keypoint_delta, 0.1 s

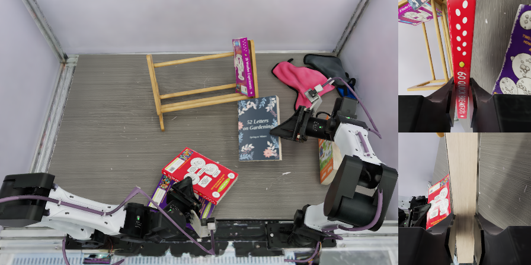R 221 806 453, -85 30 43, 45 84 30, 22. L -42 847 302, 59 37 71, -11 92 -38, 16. Camera 966, -1 87 49, 100 2 0

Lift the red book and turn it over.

R477526502509505512489467502 L510482513512477502500509494
